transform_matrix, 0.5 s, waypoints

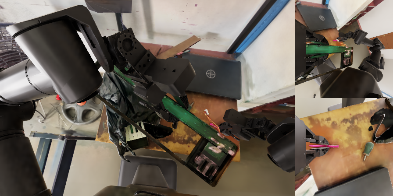R 313 -334 21, 7 21 -98, 93 -37 -1, 9. L 301 -46 343, -30 -64 -71, -85 52 -10, 37. Camera 212 34 717, 31 3 -95, 10 -100 0
right matrix: 0.360 0.930 0.069 0.313 0.907 -0.366 0.208 -0.334 0.218 -0.012 -0.976 0.021; gripper: 0.009
left matrix: -0.433 -0.848 -0.304 0.301 -0.571 0.520 -0.635 -0.046 0.697 -0.102 -0.710 0.343; gripper: 0.037

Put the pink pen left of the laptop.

right matrix: 0.151 0.988 -0.015 0.363 0.982 -0.148 0.121 -0.286 0.117 -0.033 -0.993 0.077; gripper: 0.000
left matrix: -0.435 -0.848 -0.303 0.301 -0.570 0.520 -0.636 -0.046 0.697 -0.104 -0.709 0.343; gripper: 0.000
